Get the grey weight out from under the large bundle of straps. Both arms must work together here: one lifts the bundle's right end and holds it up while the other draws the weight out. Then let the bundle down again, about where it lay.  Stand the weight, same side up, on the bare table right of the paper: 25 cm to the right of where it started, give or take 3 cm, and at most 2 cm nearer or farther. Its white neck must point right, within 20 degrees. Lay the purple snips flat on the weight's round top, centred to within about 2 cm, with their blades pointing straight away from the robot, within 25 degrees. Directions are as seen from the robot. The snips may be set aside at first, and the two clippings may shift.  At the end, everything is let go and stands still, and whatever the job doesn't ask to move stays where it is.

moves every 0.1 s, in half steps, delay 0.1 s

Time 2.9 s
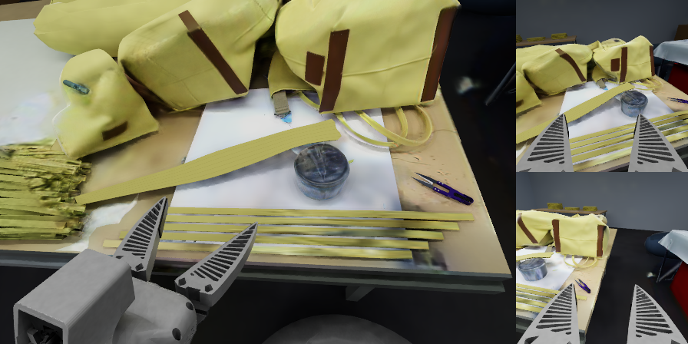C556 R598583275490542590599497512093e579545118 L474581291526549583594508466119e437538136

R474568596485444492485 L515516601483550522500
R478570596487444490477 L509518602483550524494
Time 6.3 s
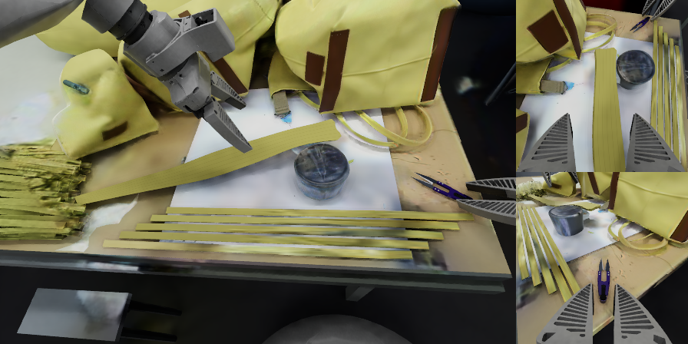C556 R581622309440562551565500576036e622561183 L481600343541591506512501401106e426505257

R500508500
R500508500
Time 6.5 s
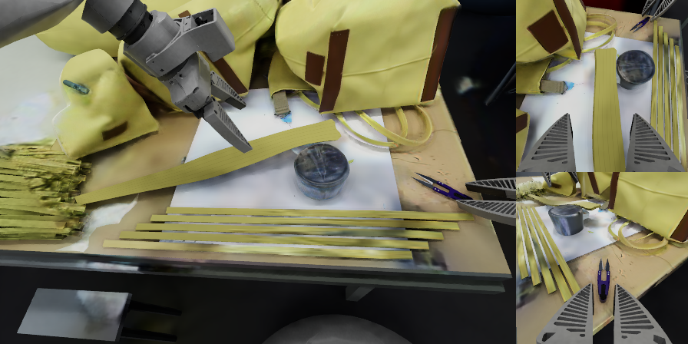C556 R581623309440562551565500576036e622561183 L481600343541591506512501401106e426505257

R502508500
R502508500
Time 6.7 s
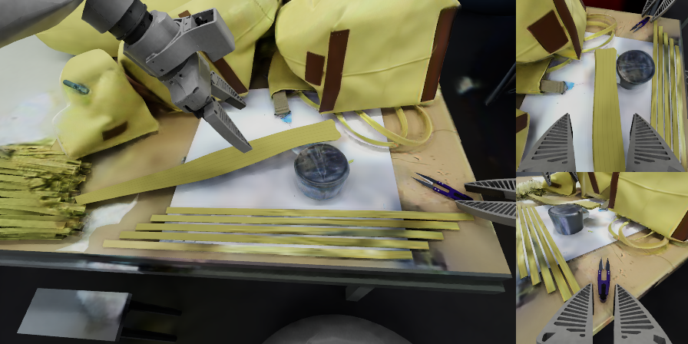C556 R581623309440562551565500576036e621561183 L481600343541591506512501401106e426505257

R502508500
R502508498
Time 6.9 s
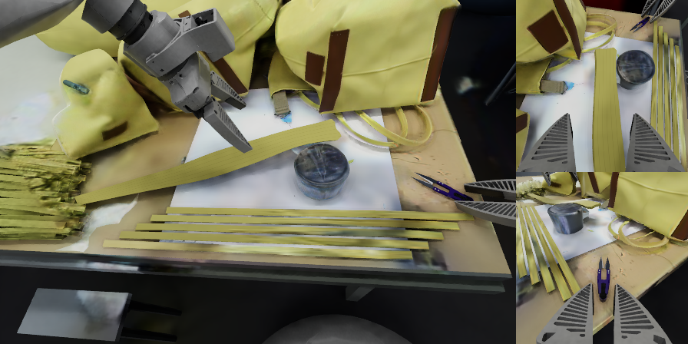C556 R581624310440562551565500576036e621561183 L481600343541591506512501401106e426505257

R500500500
hold
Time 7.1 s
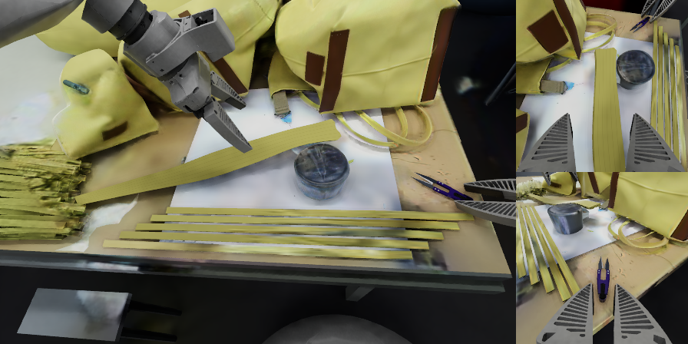C556 R581624310440562551565500576036e621561183 L481600343541591506512501401106e426505257

hold
hold
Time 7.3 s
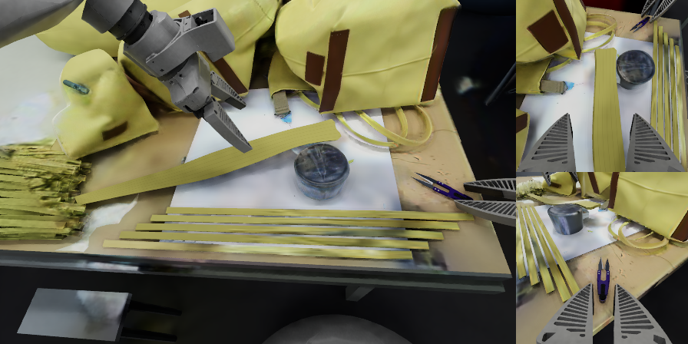C556 R581624310440562551565500576036e621561183 L481600343541591506512501401106e426505257

R502504500500500500464
R502506500500500500464
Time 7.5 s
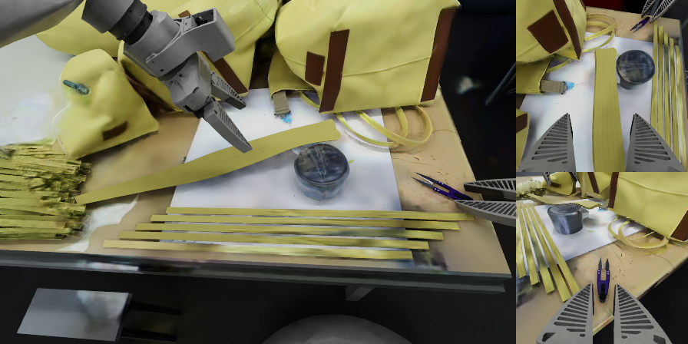C556 R581624310440562551565500576025e621561183 L481600343541591506512501401106e426505257

R500504500500500500485
R500504498500500500487
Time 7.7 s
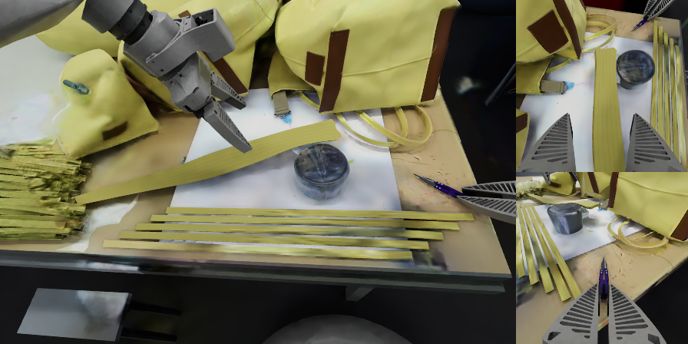C556 R581624310440562551565500576014e621561183 L481600343541591506512501401106e426505257

R500504498500500500487
R500504498500500500487
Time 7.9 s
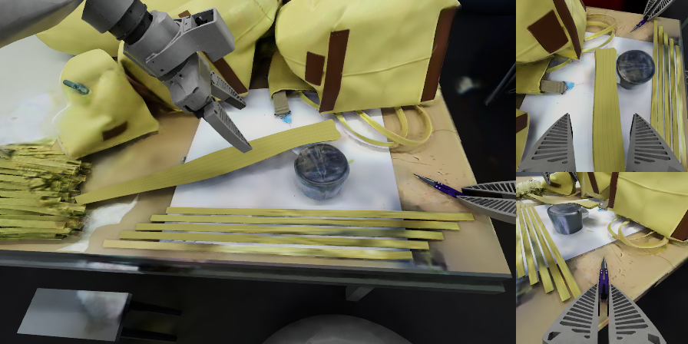C556 R581624310440562551565500576014e621561183 L481600343541591506512501401106e426505257

hold
hold
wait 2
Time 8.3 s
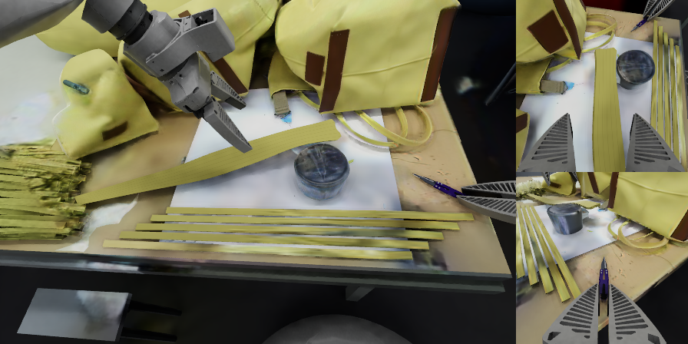C556 R581624310440562551565499576014e621562183 L481600343541591506512501401106e426505257

hold
R492486499500502500490
R482470500500504500490
R468464504500516500490
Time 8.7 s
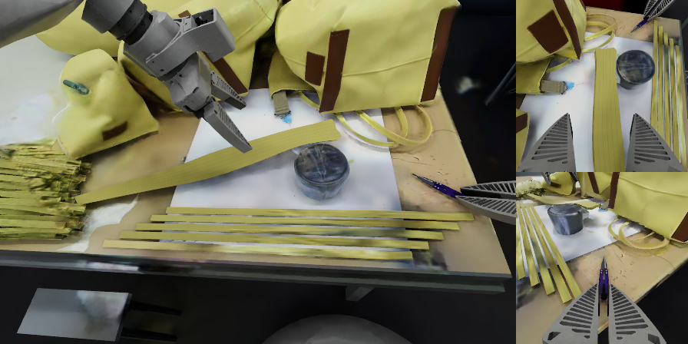C556 R580623310441562552565499576014e621562182 L481600343541591506512501401106e426505257

R458468503498528502490 Le503476508
R439482498499540504490 L508516497e503478506
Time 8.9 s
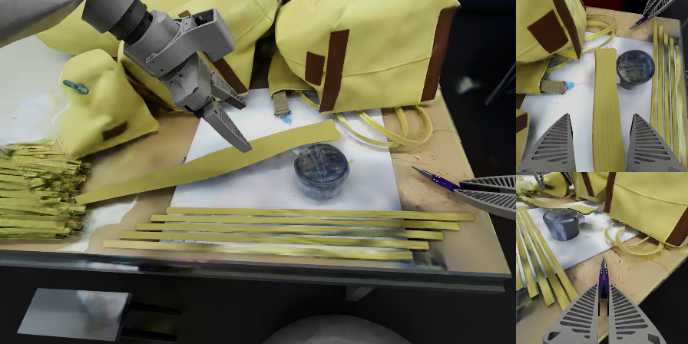C556 R577619311446562556571498570014e619563179 L482601342541591505512500401106e426504257

R433490498499550504490 L513516504
R427498495499554504490 L523542487498498500492
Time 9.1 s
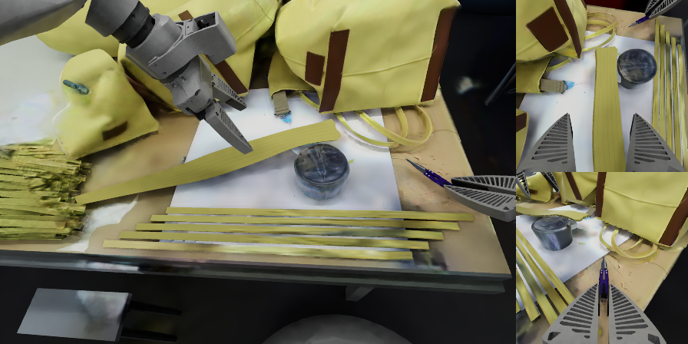C556 R573618313456562565582498558014e611567175 L482602343541591507513502401106e426503258

R423498496499554504490 L526554481496498499492
R423496500499554504490 L526554483496498499495
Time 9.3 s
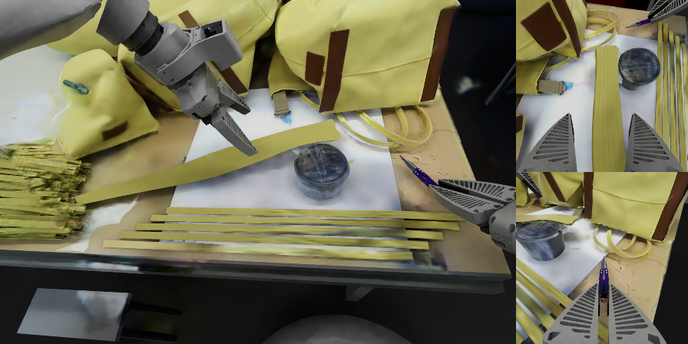C556 R566618313470562572591497541014e596570170 L484605343541591507513502401099e426504258

R428492503499556506490 L522552485
R432498503499550506490 L521546487e513500510
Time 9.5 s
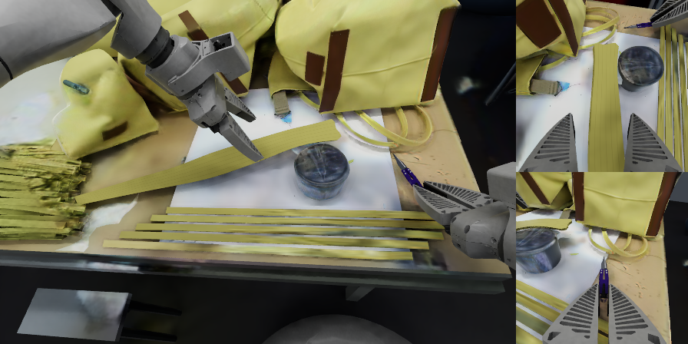C556 R560618313485562577598497522014e579571167 L486610342541591507514502401097e427506258

R434506500499542506490 L519542490e516496512
R448512503499526504490 L515522504
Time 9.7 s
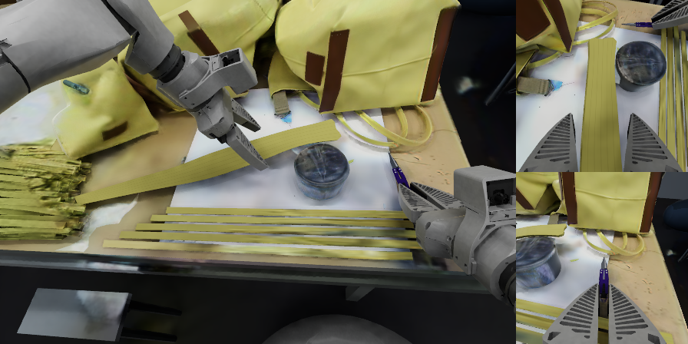C556 R554618314498562578600498505014e563569166 L488615341541591506514500401096e429507259

R458516503499514504490 L514520500
R480514503500508502490 L509516495
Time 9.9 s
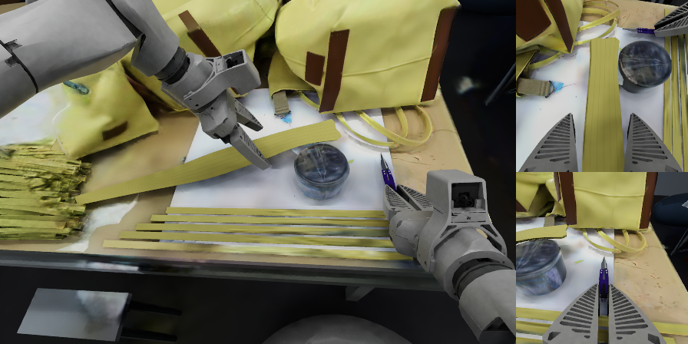C556 R549620314503563578600499497014e555566166 L489616342541591507514501401096e430507260

R488512502 L503512494
R498510500e520510501 L501510494
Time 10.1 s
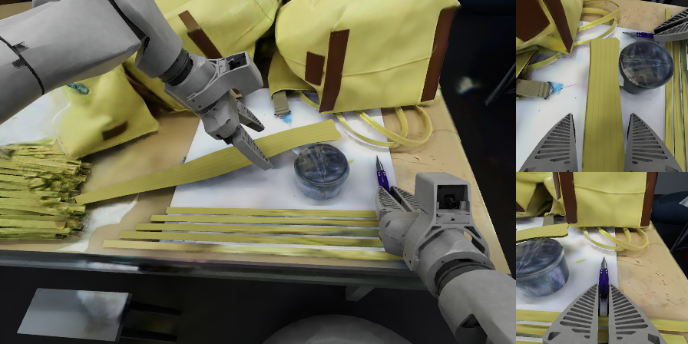C556 R547621314504563578600500495014e553565166 L489617342541591507514501401096e431507260

R500508500e525512503 L501508492
R501502506502498500519 L501508492500500500460e501486504
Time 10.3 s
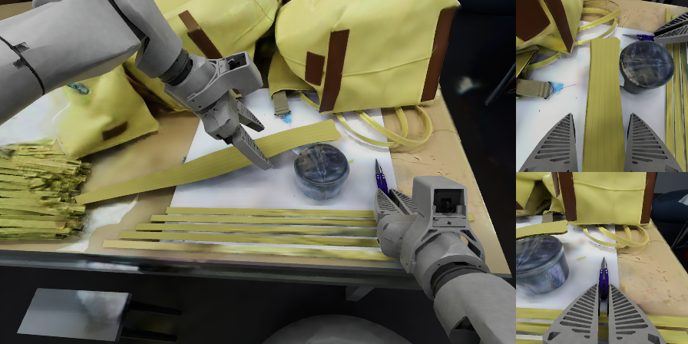C556 R546622314505563578600500494014e554565165 L489617342541591507514501401096e431507260

R499500504500498500519 L501508492500500500460e501486504
R498498502500500502516 L499492506502500500460
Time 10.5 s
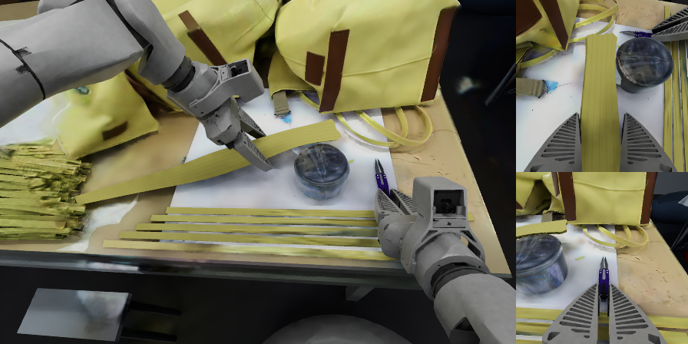C556 R547623314505563578600499494022e555566165 L489619341541591506514500401069e431507260

R496498502 L502500500500500500460
R496498502 L501504496498500500460
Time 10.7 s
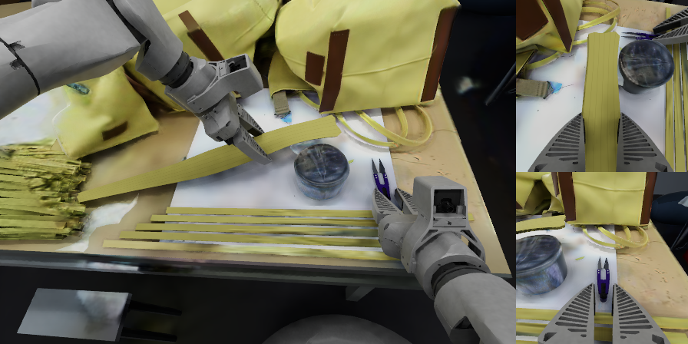C556 R547623314505563578600499494031e555566166 L490618342541591507514501401059e431506261

R496498502 L499504496498500500460
L502500498500500500460
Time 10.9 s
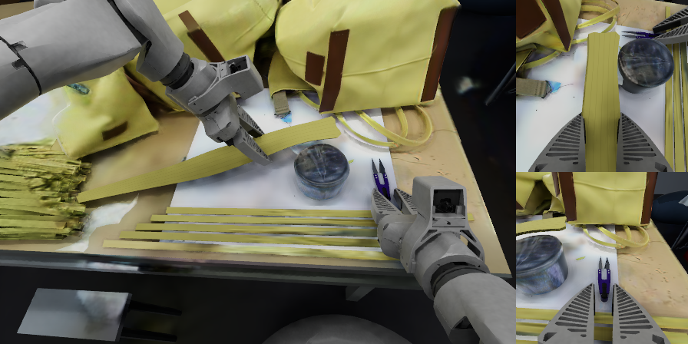C556 R547623314505563578600500494031e555566166 L489618341541591506514501401059e431506261

hold
hold
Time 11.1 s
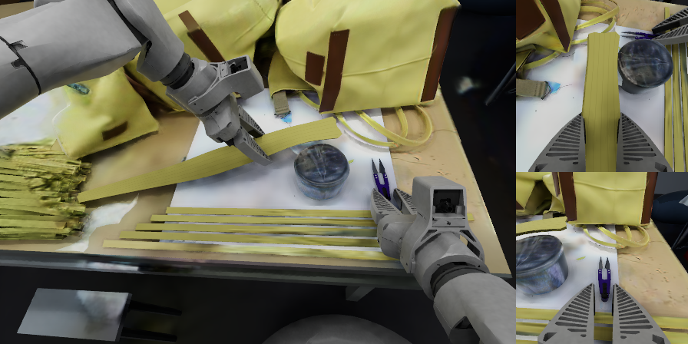C556 R546623314504563578600500494031e555566166 L490618341541591506514501401059e431506261

hold
hold
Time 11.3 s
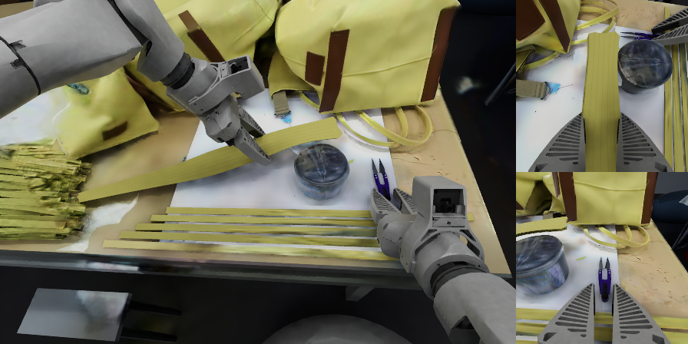C556 R546623314504563578600500494031e555566166 L490618341541591506514501401059e431506261

hold
R497476494502494500500 L498488500499500496490
R494454487502490502500 L498476500501500494490
R486450486506476503516 L496462501503500490490
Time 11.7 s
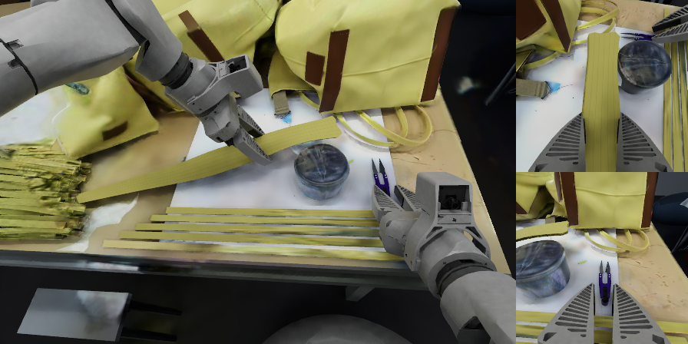C556 R546619314502562579600501496031e557567165 L489617341542590506514500401059e430505260

R477454491509464505516 L496454499502500488490
R486464500511454505526 L492452497500502488490
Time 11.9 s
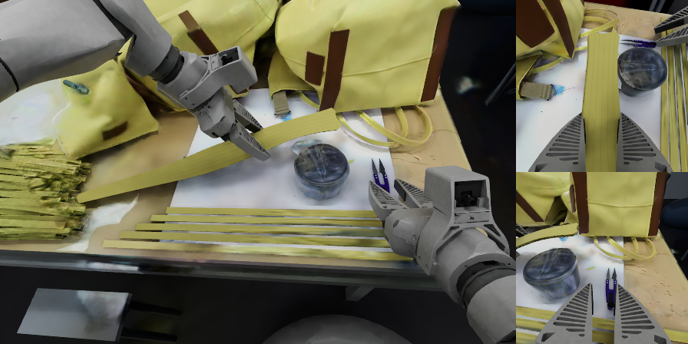C556 R543613313492559580600504507041e562568164 L489612342546589508515501401059e428504259

R481466510515446506519 L492452497500502488490
R484470516517444506524 L494456501503500490490
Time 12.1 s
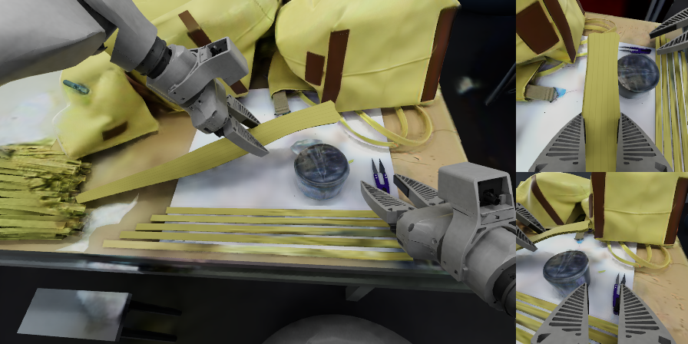C556 R540609313476555580597507525058e574571165 L489608341550587507515500401059e425503257

R484478516517444506517 L494464499503500492490
R486492518517446506521 L498482496
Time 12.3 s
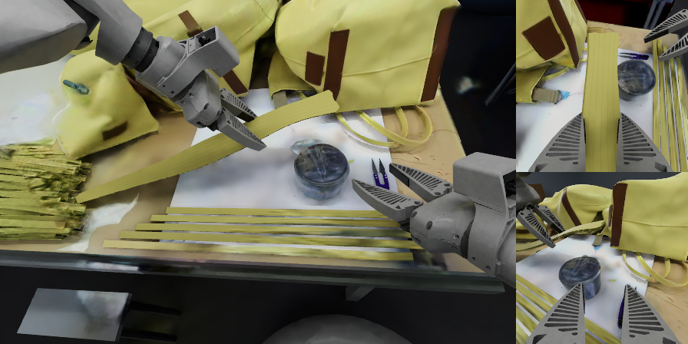C556 R536606314457549576589509545073e587572169 L488604341552585508515500401059e424502256

R486500520517446506514 L499496496e500486502
R489502522517446508519 L503498496e503486506
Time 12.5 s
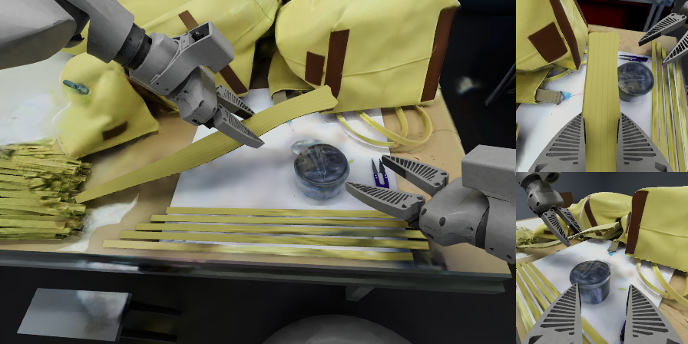C556 R533605315441543568578509562086e597571175 L487603341553584508515500401059e423501255

R487500524519446508514 L501488508
R487500526519448508518 L503492506
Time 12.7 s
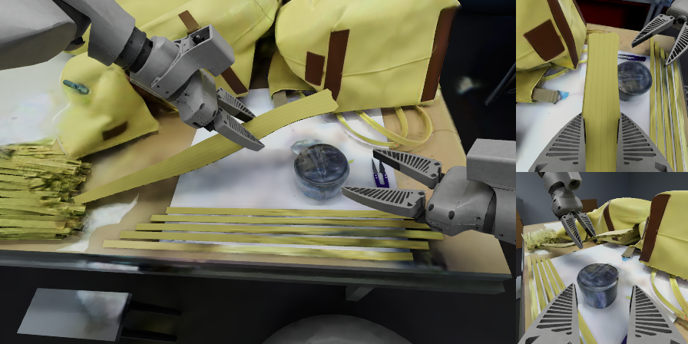C556 R531605316426536557563508577097e603569184 L487603341553584508515500401059e423500256

R487496528517448508513
R489492528515458506514
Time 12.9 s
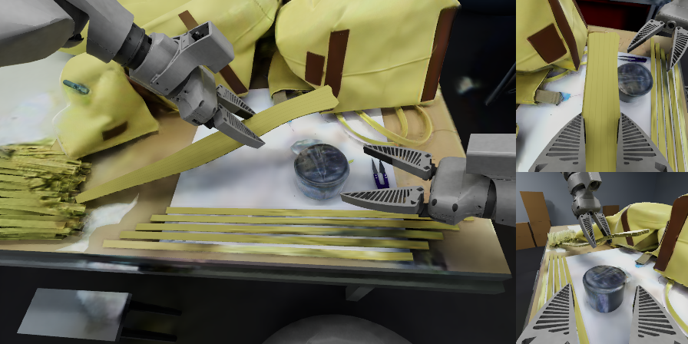C556 R529606316415531543546505589108e605567196 L488602341554584509515501401059e423500256

R490488530513468506509
R492492519506484503505
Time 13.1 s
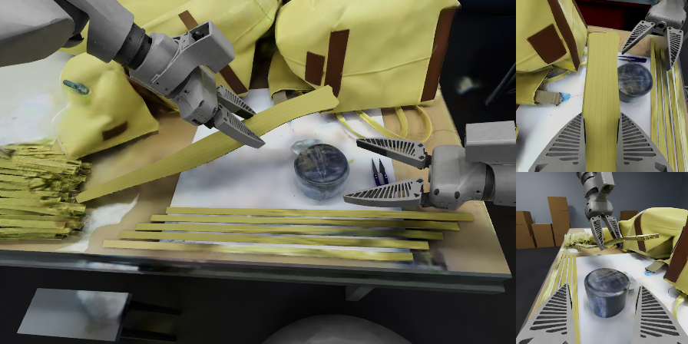C556 R528606318409527531533502594116e602564208 L488602341554584509515501401059e423500256

R498492514
hold
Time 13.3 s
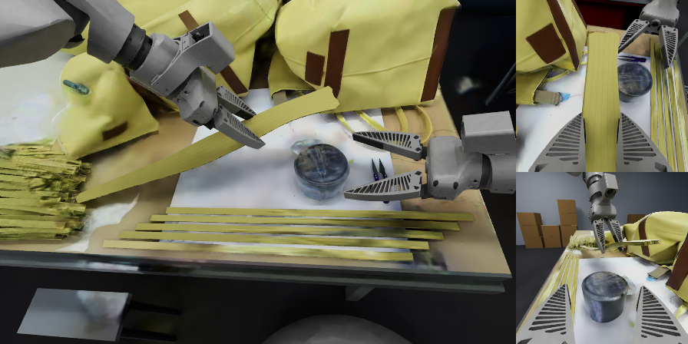C556 R527605320407525528529500596118e600562215 L488602341554584508515501401059e423500256

R498504498
R498504498
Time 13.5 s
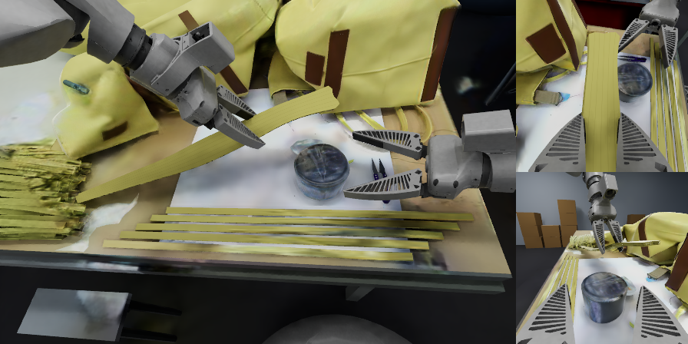C556 R527604320407525528529500596118e600562215 L488602341554584508515501401059e423500256

R498504498
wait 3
R490516503
R481528506
R475530511
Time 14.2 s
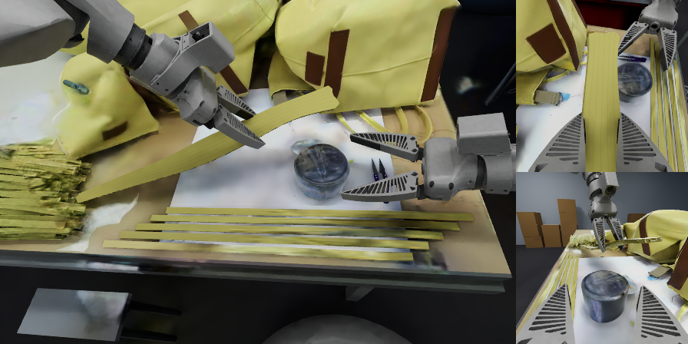C556 R526607320407526528529501596118e598562216 L488602341554584508515501401058e423500256

R473526513
R473518511
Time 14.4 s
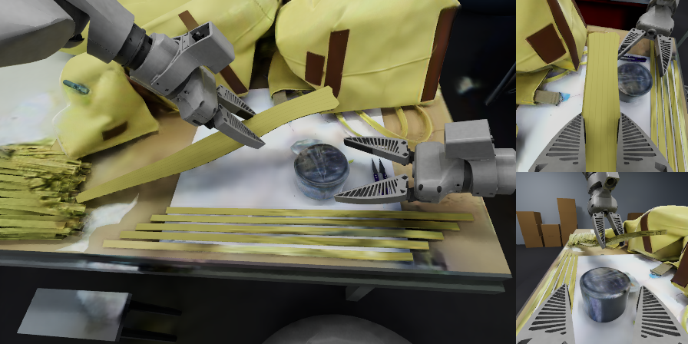C556 R523610321407526528529501596118e596561218 L488602341554584508515501401058e423500256

R475510509
R481506506e496492513
